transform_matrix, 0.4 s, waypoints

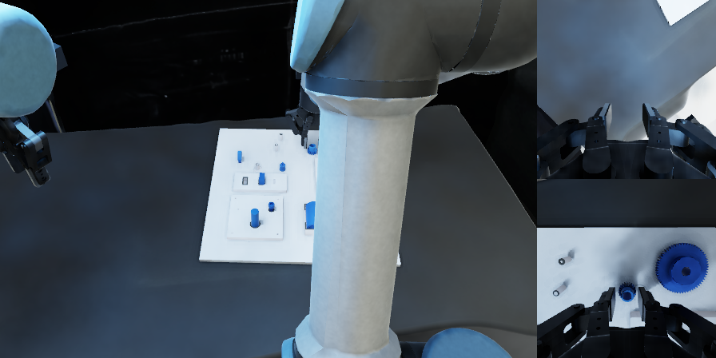R 604 -226 43, 1 0 -100, -19 -98 0, 27. L 328 247 311, 0 2 -100, -69 -72 -2, 36. Camera -124 0 723, 67 -11 -73, -16 -99 0
right matrix: 0.982 -0.189 0.006 0.604 -0.189 -0.982 0.002 -0.226 0.005 -0.003 -1.000 0.043; gripper: 0.027
left matrix: 0.722 -0.691 0.004 0.328 -0.691 -0.722 0.022 0.247 -0.013 -0.019 -1.000 0.311; gripper: 0.036

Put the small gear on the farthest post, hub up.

right matrix: 0.982 -0.189 -0.012 0.604 -0.189 -0.982 0.002 -0.227 -0.012 0.001 -1.000 0.039
left matrix: 0.722 -0.692 0.000 0.328 -0.692 -0.722 0.020 0.246 -0.014 -0.014 -1.000 0.311
